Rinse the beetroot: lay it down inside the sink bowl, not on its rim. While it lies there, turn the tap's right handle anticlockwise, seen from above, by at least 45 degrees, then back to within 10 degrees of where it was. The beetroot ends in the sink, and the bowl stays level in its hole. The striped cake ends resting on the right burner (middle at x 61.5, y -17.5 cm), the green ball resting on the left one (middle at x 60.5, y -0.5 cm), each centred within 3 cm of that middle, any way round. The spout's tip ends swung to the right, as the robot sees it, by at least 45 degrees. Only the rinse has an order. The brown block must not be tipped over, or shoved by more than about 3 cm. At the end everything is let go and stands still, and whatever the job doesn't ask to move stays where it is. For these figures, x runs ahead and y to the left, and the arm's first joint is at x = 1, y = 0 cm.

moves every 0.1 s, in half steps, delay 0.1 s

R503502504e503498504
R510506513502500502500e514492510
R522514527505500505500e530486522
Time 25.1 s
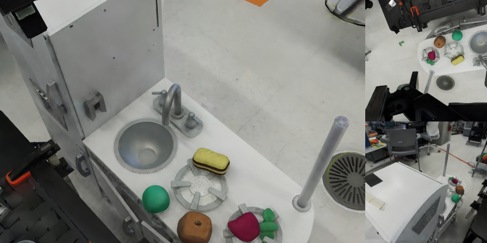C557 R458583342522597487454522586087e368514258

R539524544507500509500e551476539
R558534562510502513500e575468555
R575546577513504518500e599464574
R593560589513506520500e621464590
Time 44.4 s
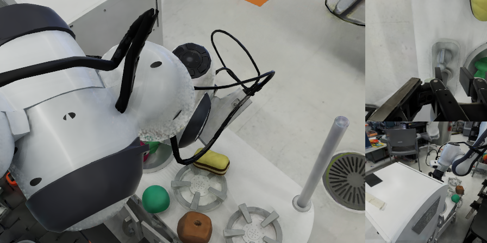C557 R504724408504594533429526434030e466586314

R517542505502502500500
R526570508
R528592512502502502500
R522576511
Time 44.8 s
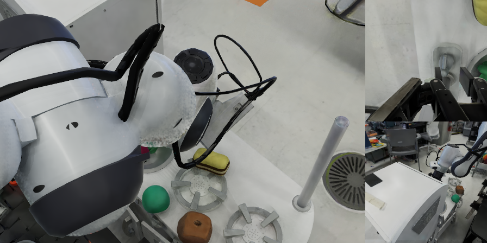C557 R507730408504594534428526436030e466592314

R518568511
R516556514
R515534516497482494500
R513516516496468488500
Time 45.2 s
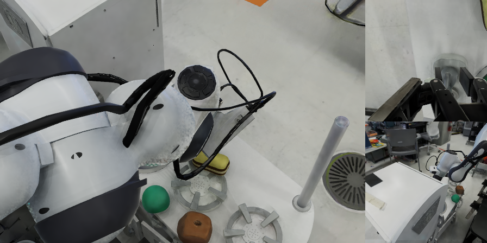C557 R508738409504594535427527437030e465602314

R513506518494456485500
R515502516493450483500
R515502518493448483500
R515504518495448483500
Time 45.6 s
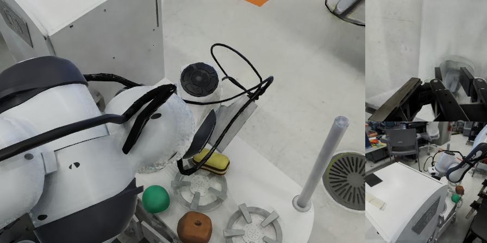C557 R510738412505594535443531424030e464606314

R513508520495448483500
R512508522495446483500e482528515
R508508523495448483500e481526519
R504508524496450485500
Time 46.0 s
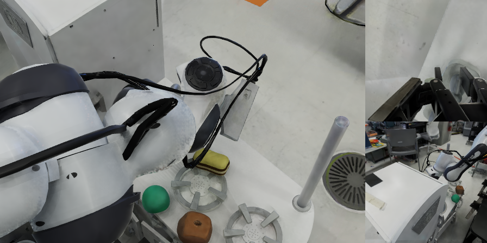C557 R513738415505594535469535411030e463609314

R497508523494460489500
R494506523494460489500
R494506523494456487500
R491506522496452485500
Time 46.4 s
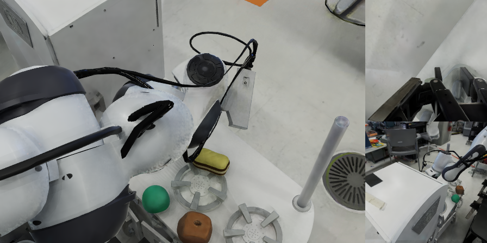C557 R513739417505594535487535407030e462611316

R489506520496448485500
R492506513496460488500e487506518
R493506507495474495500e488502516
R495506505496486499500
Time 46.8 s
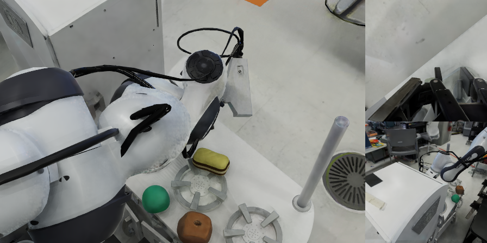C557 R512739420505593535509535407030e461613316

R494504503496492499500
R494504501496494501500
R494504501496494501500
R496502501
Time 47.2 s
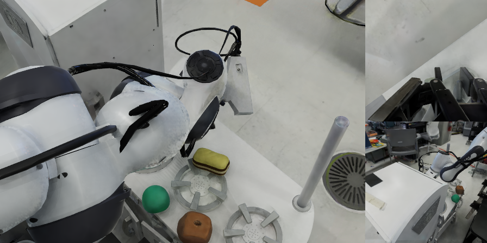C557 R512739420504594535513534407030e460613317

hold
hold
hold
hold
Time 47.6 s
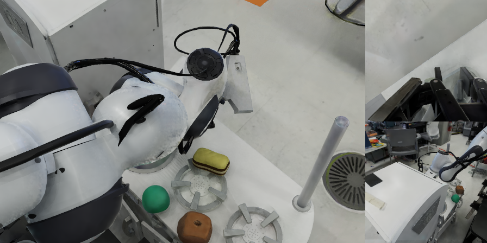C557 R512739420504594534514533407030e459613318

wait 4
R500502490501516506500
R501506480502532512500
R499508470501544516500
R496508462503552518500
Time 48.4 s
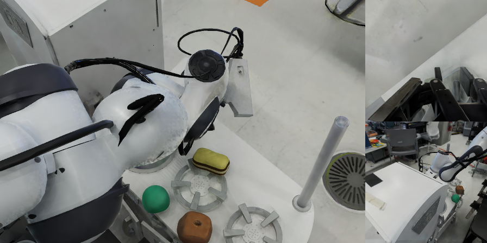C557 R512741419503594533506533406030e459613318

R492502465505554517500
R489496467505556517500
R485490470505556519500e514450502
R481488471505554519500
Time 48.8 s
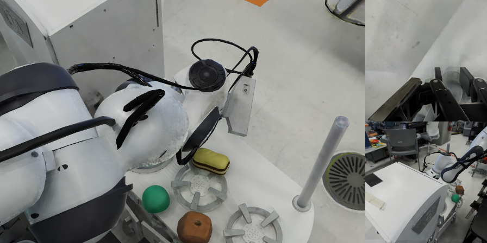C557 R513743414504594533479533408030e460611318

R482486478504540514500
R479486483504538514500
R477488485504542514500
R480488489504534512500
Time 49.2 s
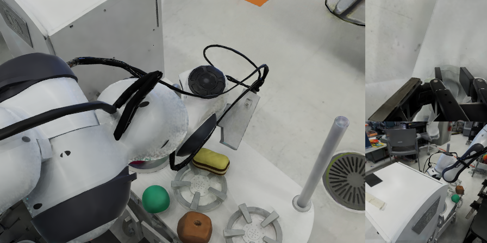C557 R512742410503594533455531416030e461607318

R478490489502538512500
R476490490502544514500
R476490492504550515500
R477488494504552515500
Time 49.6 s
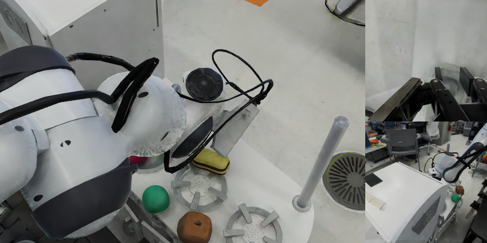C557 R510742409503594533439528425030e461605319

R479490495504538512500
R483490497503524508500
R488490498503514504500
R489490498502508500500
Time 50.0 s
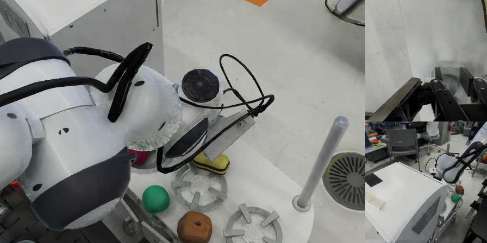C557 R509742409503594533426524438030e461603320

R490492500
R490492500
R490494502
R492494501
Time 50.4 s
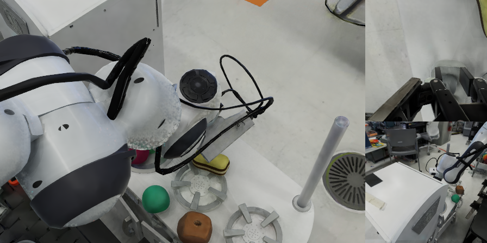C557 R508741408504594534424525439030e461602320

R496496501
hold
hold
hold
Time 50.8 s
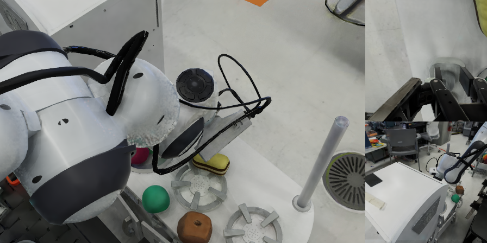C557 R507741408504594534424525440030e461600321

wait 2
R501478494500500500509
R500452488500500500509
R490426473501508504518
R482406460499516508511
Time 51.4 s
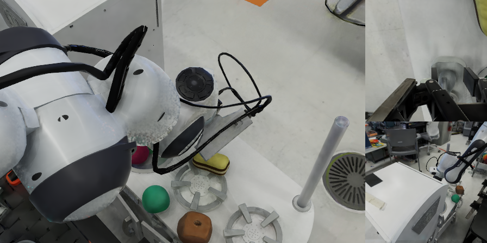C557 R508738408505594534424526440040e462598320

R465418447500528514512
R452434441501538518500
R442454438501544520505
R436468443501548520500
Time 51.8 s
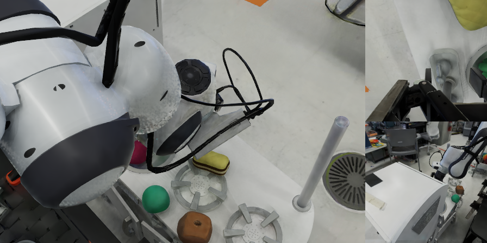C557 R505728403505594534415522452054e463585319

R434476452501550520500
R435478460501550520500
R433480476501550520500
R432482491501550520500
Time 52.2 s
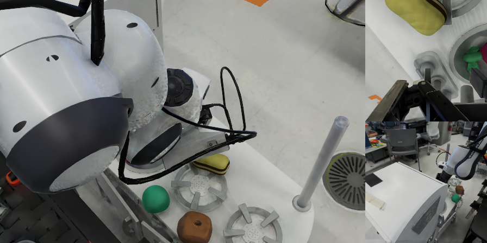C557 R497725396504594534404514476055e462577319

R446484517501542518500
R461488533500534514500
R476490542500528510500
R488494540501522508500
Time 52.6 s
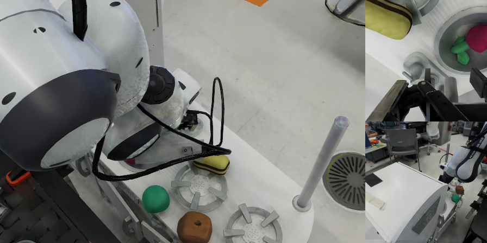C557 R489724397504594534400505497055e459573322

R498496537501514506500
R505500534501510504500
R511502531501506504500
R511504531499506504500
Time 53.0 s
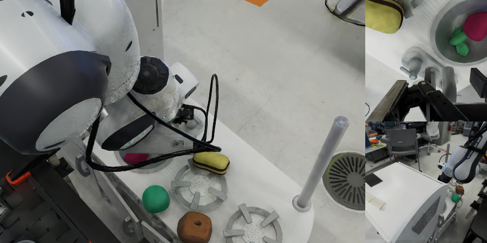C557 R489722401505594534400504505055e457573325

R507506533499504504500
R503510532499502506500
R500512526
R497514521
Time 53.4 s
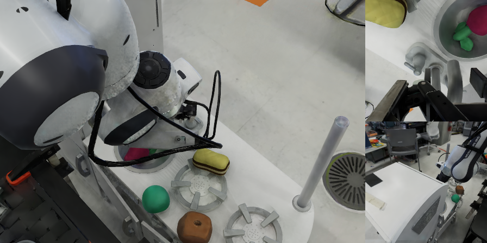C557 R490722403506594534400504507055e456573326

R499514516
R497516517
R497516517
R497514517
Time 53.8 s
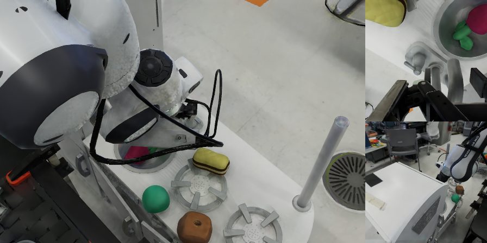C557 R490722403505594534400502507055e456573326

R496510515
R498508511
R499504504
hold
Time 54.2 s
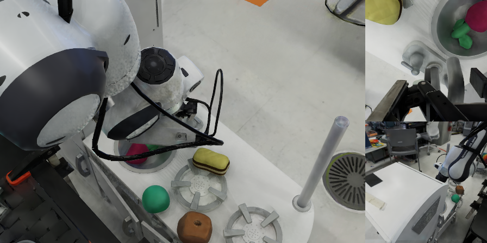C557 R490723405503594534400501508055e456575327

hold
R500496498
R500496498
R500496498
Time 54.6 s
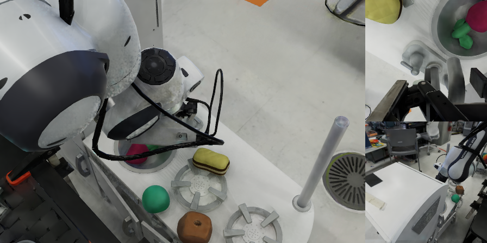C557 R490724405503594534400501507055e456575327

R500496498
R500496498
R500496498
R499496496
R499496496
R499496496
R498498498
R498498498
R498498498
R497498496
R497498496
R518498499498498498500
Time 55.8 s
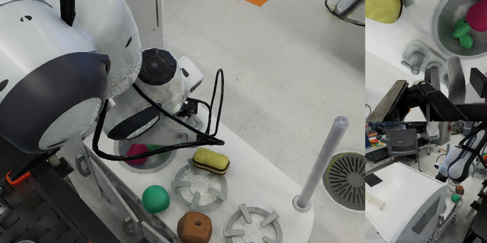C557 R490724405503594534400501507055e456575327

R537496502499494496500
R559496501499482492500
R575498500498472488500
R584500505498462486500
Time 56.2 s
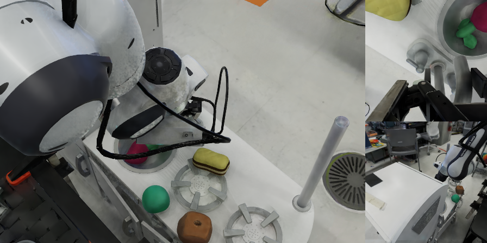C557 R493723405504594534400503502055e457575326

R583504511498460484500
R563510516498470488500
R550516524500474490500
R541520530500476490500
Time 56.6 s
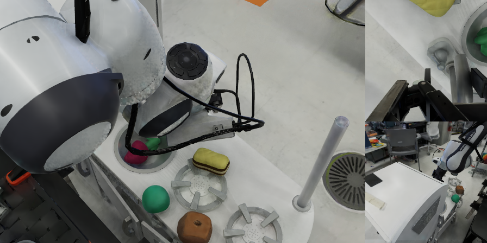C557 R504720404504594533401509485055e460576322

R538522533501476492500
R537522531501478492500
R530520524501484494500
R529520520501488494500
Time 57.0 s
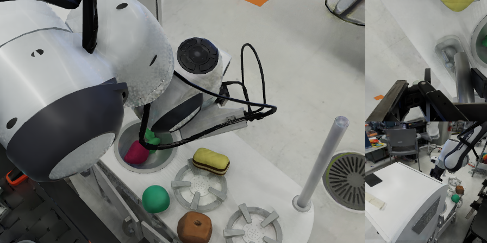C557 R508720408503594533404512474055e460579322

R525520520501488494500
R525520520501488494500
R526520522501488494500
R526520522501488496500
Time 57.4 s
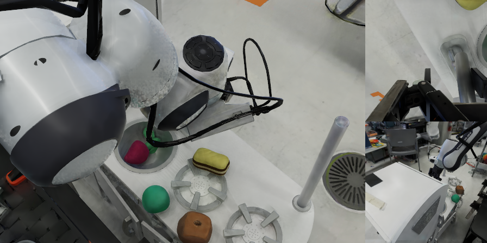C557 R510720409503594533406514469055e461581322

R523520517499492496500
R518520513499494496500
R516520510
R511520508
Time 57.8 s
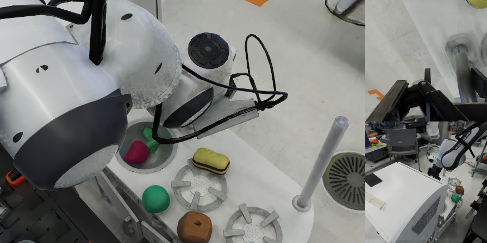C557 R512720410503594533407515466055e461583322

R509520509
R509518509
R509516507
R507512507
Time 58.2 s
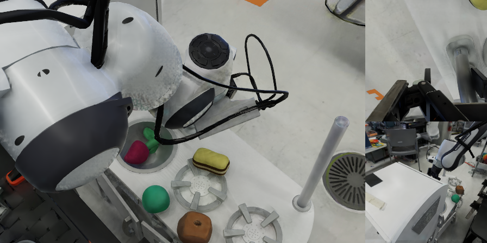C557 R512722411503594533408516464055e461584322

R505506505
hold
hold
R498496500
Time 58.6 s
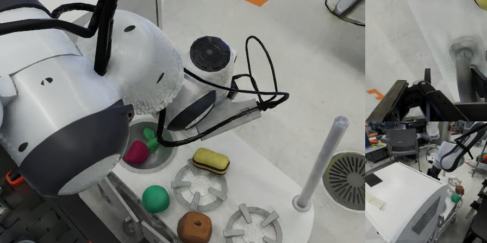C557 R513723412504594534408517464055e461586322

R498496498
R496498499
R497498496
R497498496
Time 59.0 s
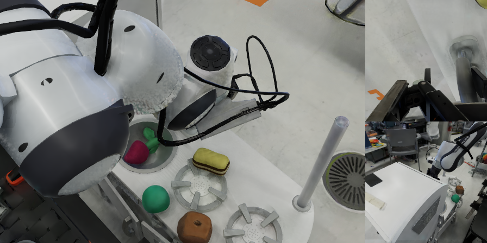C557 R513723412504594534408516465055e461587322

R497498496
R497498496
R497498496
R500498474500500500506
R503498453500500500506
R513496431496492501511
R525490417493484497506
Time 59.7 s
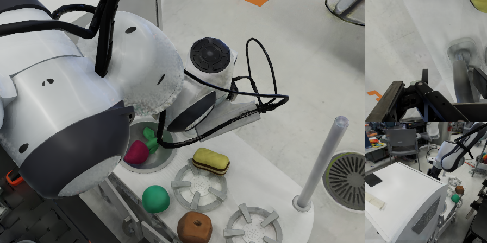C557 R513724410503594533408515465062e462586321

R522486422491470495507
R511484431485458494500
R498486446483452497500
R489486457481448497500
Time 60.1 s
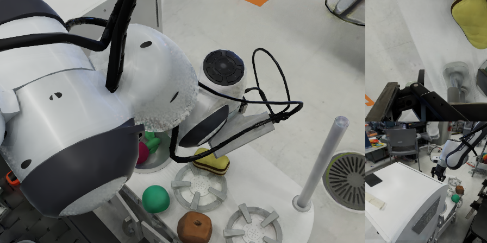C557 R517724398502596527413515453070e465584316

R486488462481448495500
R488492461481448495500
R491494457481448495505
R493496455481446495505
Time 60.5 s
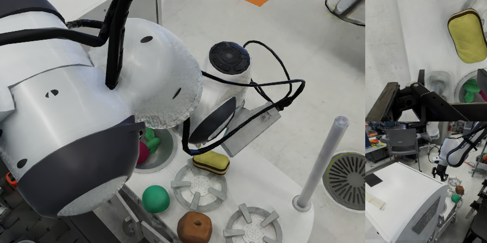C557 R516724393498598518427511433071e465581315

R495494458481450495505
R496494464483454495500
R497492470485460494500
R497492480491472495500
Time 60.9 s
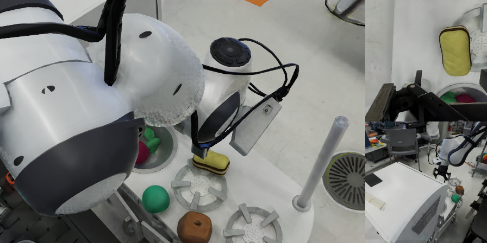C557 R516725387498600507445505416077e465580315

R495492483491474497500
R495492481491472497500
R495492479489468498500
R495492481489470498500
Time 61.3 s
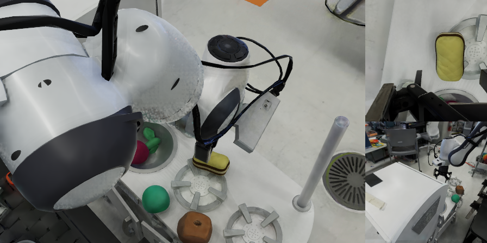C557 R516725385499600503455502411077e464579316

R494492487494478499500
R495492493496486499500
R493492495498490500500
R493492495498492500500
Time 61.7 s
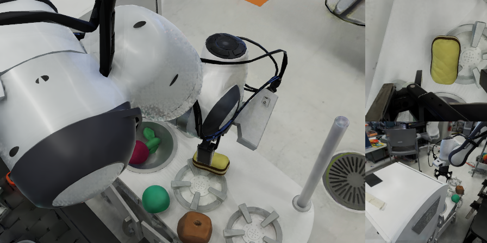C557 R516725383500600500460500408077e464579316

R493492497500492500500
R495490497500492500500
R495492497500494500500
R496492499
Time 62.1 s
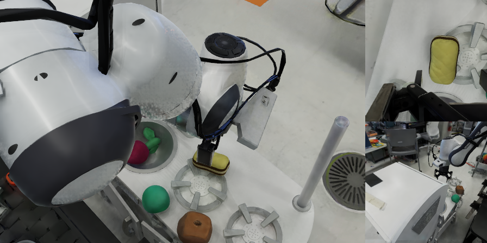C557 R515724383500600499463499407077e464578316

R496496501
hold
hold
hold
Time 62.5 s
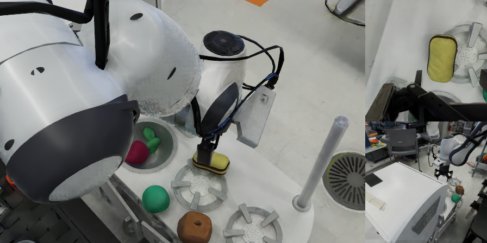C557 R515723382500600499464499407077e464577317

R501502504
R503502504
R503502504
R501502504
R501502504
R503502504
R503502504
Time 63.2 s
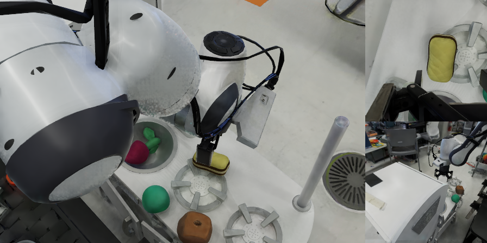C557 R515723383500600499464499407077e464577317

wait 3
R502522502500502500500
R503542504500504500500
R505570505500508500500
R508594511500510500500
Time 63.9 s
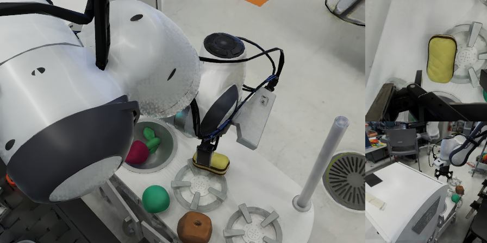C557 R515725382500600499463499407077e464579317

R510598513502510500500
R510596515502508498500
R512582514502506498500
R512570514
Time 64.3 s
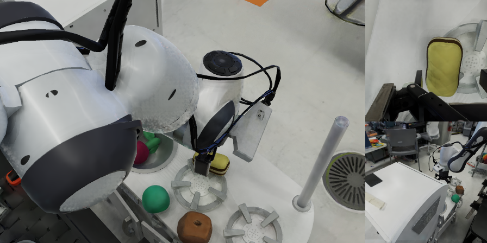C557 R514738382499600499461499408077e463589318

R514548514
R512530512
R511518508500504498460
R509512507500504498460
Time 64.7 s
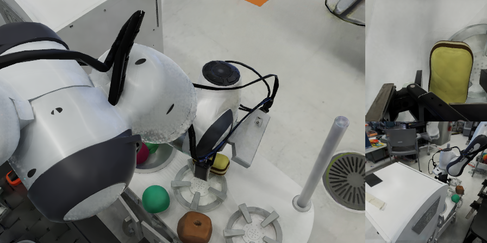C557 R515743383499600500460500408073e463595319

R507510505500504500460
R505510503500504500460
R502510502500504500460
R500508500500502500460
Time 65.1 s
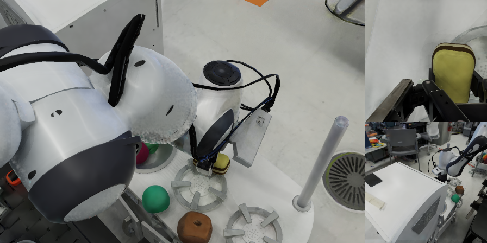C557 R516743384500600500460500408041e463596319

R500506500498502500460
R498502500498502500460
R498502498498502500460
R497502496
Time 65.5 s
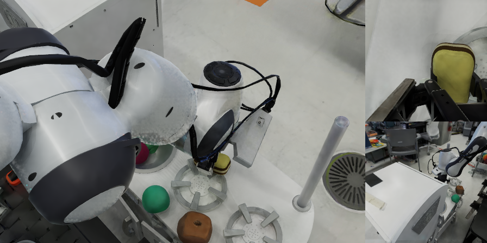C557 R516744384500600500459500409041e462597319

R497502496
R497502496
R497502496
R499484492
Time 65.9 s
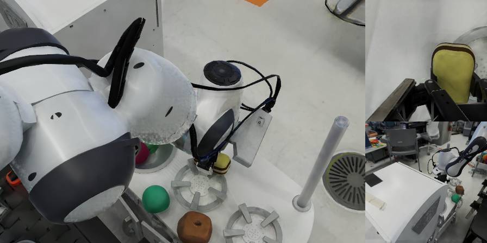C557 R516744384500600500459500409041e462597319

R500466490
R504442485
R505420479
R504410477
R502408475
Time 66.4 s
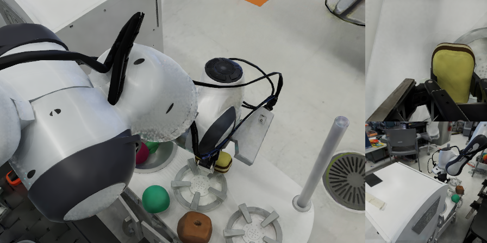C557 R517741384501600500458500409041e463595319

R496426476
R489446480
R485462484
R486470486
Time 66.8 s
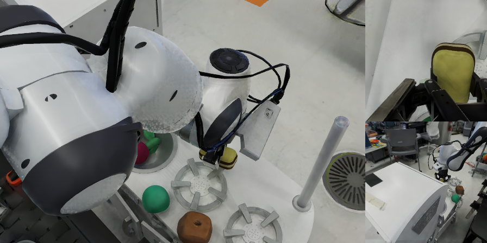C557 R519734382501600500458500409041e464588318

R488472490
R491470491
R493472491
R491480491
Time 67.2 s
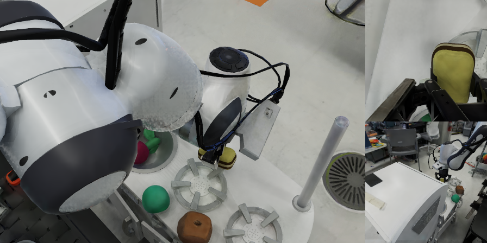C557 R518732382501600500458500409041e464586318

R489492492
R489502494
R494508499
R498508502
